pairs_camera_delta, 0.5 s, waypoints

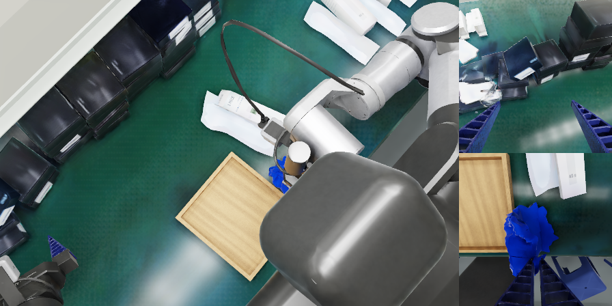R 157 36 1203, -1 20 98, 63 -76 16, 9. L -373 185 1080, -41 -54 73, 85 -52 9, 103. Camera 1311, 0 -19 -98

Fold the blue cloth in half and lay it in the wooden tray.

R: position x=-46 y=+39 z=-3 rotation rx=+0.2 ry=+0.2 rz=-0.2 grip=-9
